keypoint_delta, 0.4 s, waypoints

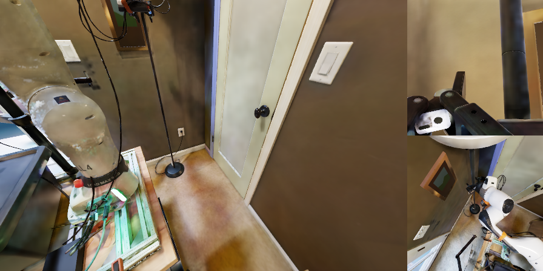R -343 -98 1016, -4 61 79, -100 1 -6, 68. Camera 1221, -1 59 80, 100 1 0

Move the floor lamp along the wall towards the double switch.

R500496492459500499538499503
